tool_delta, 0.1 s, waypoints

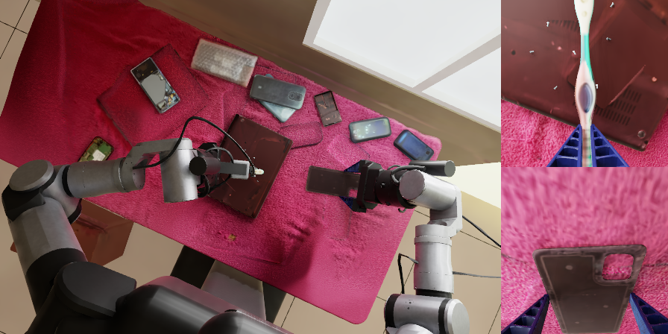R 260 1062 5, -37 93 6, -18 0 -98, 73. L -95 998 47, 23 97 4, -8 6 -100, 9. Camera 1075, -1 100 5, 100 1 0

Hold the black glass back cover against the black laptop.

R482525491500500500488 L499500500500501500491
